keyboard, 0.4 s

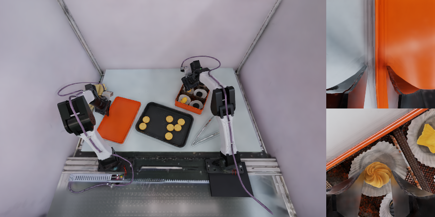R 170 821 659, -27 88 39, 82 0 57, 39. L -422 839 462, 8 97 24, 96 -1 -30, 27. Camera 857, -2 86 51, 100 3 0

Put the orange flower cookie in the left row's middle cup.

R> f2 x11 L> x1
